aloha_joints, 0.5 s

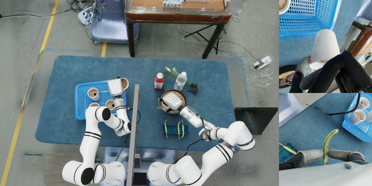R joints 41 -57 8 -105 -93 52 10, 369 -140 228, -14 58 -81, 76 59 29, 6, tips -4 102 108, -18 106 142, -21 81 87, -36 80 73, -52 81 66. L joints -100 -98 -1 -91 -23 105 26, 515 112 230, 57 -27 -78, 82 31 49, 70, tips 5 78 137, 17 139 148, 23 71 93, 31 80 72, 46 87 62. Camera 16 -29 1314, 38 2 -93, 1 -100 -2
[-1.753, -1.702, -0.017, -1.587, -0.407, 1.833, 0.461, 0.74, 0.005, 0.078, 0.137, 0.017, 0.139, 0.148, 0.023, 0.071, 0.093, 0.031, 0.080, 0.072, 0.046, 0.087, 0.062, 0.709, -0.989, 0.131, -1.836, -1.622, 0.904, 0.172, 0.07, -0.004, 0.102, 0.108, -0.018, 0.106, 0.142, -0.021, 0.081, 0.087, -0.036, 0.080, 0.073, -0.052, 0.081, 0.066]

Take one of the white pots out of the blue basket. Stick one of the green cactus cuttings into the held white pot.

[-1.650, -1.474, 0.123, -1.712, 0.063, 1.243, 0.250, 0.48, 0.005, 0.078, 0.137, 0.017, 0.138, 0.148, 0.023, 0.071, 0.093, 0.031, 0.080, 0.072, 0.046, 0.087, 0.062, 1.043, -1.037, 0.253, -1.979, -0.591, 0.798, -0.026, 0.02, -0.004, 0.102, 0.108, -0.018, 0.106, 0.142, -0.021, 0.081, 0.087, -0.036, 0.080, 0.073, -0.052, 0.081, 0.066]
